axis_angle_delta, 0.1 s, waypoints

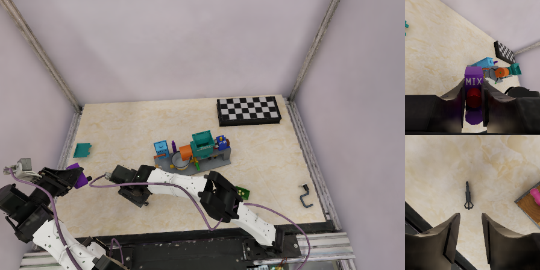R 207 177 70, 22 33 -92, 85 -53 1, 39. L 240 359 266, 95 -24 -20, -5 -73 68, 24. Camera -131 -43 983, 56 -3 -83, -6 -100 0

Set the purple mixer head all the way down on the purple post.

right position: -0.2 -0.2 -0.8; rotation: -0.69 0.38 0.62 3.8; gripper: 3.8
left position: 0.0 -0.2 0.1; rotation: 0.79 -0.36 -0.49 1.6; gripper: 0.0
